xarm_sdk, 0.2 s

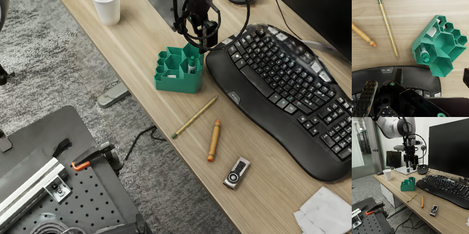R 624 209 190, 0 1 -100, -1 100 1, 88. Camera 265 -309 886, 27 44 -86, 85 -52 0
arm.set_servo_cartesian([624.2, 208.7, 190.5, 179.4, -0.3, -179.2])
arm.set_gripper_position(846)

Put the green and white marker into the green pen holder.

arm.set_servo_cartesian([626.8, 210.0, 189.4, 179.7, -0.2, -179.5])
arm.set_gripper_position(850)
